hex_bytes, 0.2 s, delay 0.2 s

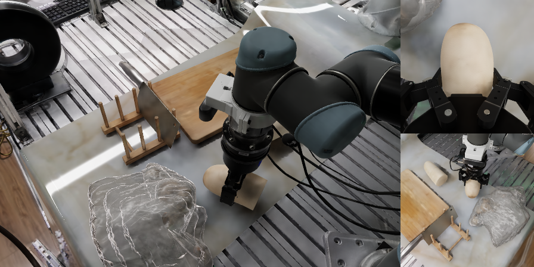R 97 675 365, 0 100 0, 40 0 92, 75. Camera 709, 2 80 60, 100 -3 0

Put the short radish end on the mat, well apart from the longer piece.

7F67FC8058187FB7FC000
